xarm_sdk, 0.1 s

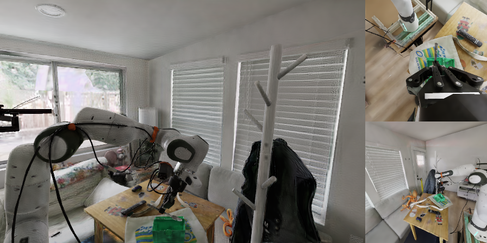R 429 -148 142, -37 30 -88, 67 74 -3, 6. Camera -48 -728 622, 70 70 -13, 71 -71 3
arm.set_servo_cartesian([429.4, -147.6, 142.2, -178.0, -28.3, 136.8])
arm.set_gripper_position(63)

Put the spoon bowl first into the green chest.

arm.set_servo_cartesian([437.0, -143.6, 142.9, -179.3, -30.0, 136.9])
arm.set_gripper_position(0)
